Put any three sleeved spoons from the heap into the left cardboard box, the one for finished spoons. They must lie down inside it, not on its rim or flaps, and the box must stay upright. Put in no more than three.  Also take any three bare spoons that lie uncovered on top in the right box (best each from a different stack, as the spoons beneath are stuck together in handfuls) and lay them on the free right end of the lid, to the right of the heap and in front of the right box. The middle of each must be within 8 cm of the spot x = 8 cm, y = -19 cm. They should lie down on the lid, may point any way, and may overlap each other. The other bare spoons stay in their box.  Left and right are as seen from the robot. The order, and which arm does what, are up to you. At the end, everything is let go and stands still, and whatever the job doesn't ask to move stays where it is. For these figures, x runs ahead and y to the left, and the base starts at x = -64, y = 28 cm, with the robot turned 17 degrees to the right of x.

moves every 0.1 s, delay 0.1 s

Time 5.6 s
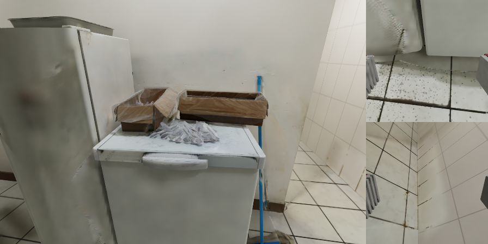C521 R744649324542527587566426491070e664596217 L405696365500568573600503497071e398645239 E500521

R516454484484483494500e521441505
R508459486482483496500e517442512
R502463487480485499500e513443518
R498467487477487500500e509445523
R494471487476489501500e505449528
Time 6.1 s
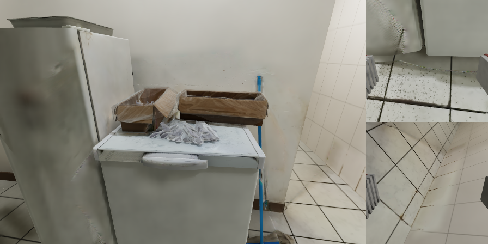C521 R745628317516556582560429537070e673567224 L405696365500568573600503497071e398645239 E500521

R492470488477491502500e501454531
R489474489476493502500e498459537
R486480486474496502500e495463536
R485477489476498502500e493467537
R484477491477499502500e491473539
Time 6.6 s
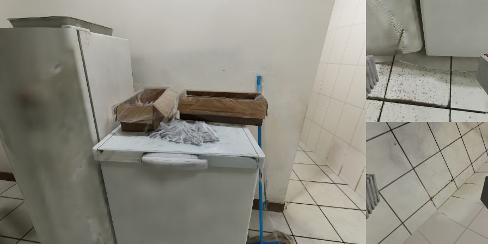C521 R737614312503586551557456570070e672545241 L405696365500568573600503497071e398645239 E500521

R484480489478501502500e489479538
R484481491479502501500e488482535
R484482492481502500500e488486532
R485484494484503499500e489488527
R487486494486503499500e489491523
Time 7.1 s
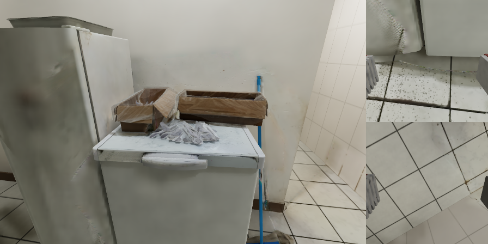C521 R727604309501598518559485579070e667535258 L405696365500568573600503497071e398645239 E500521

R489487495488503499500e490495523
R492490496491503499500e492497518
R495493497493502499500e494499514
R498495498496502499500e496500509
R501498499e499500502
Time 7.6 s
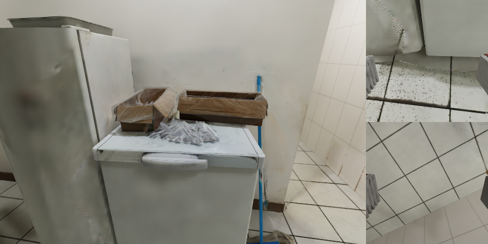C521 R721600307501600502561498579070e663533267 L405696365500568573600503497071e398645239 E500521

R503499498
R504499498
R504499498
R503499498
R502499499
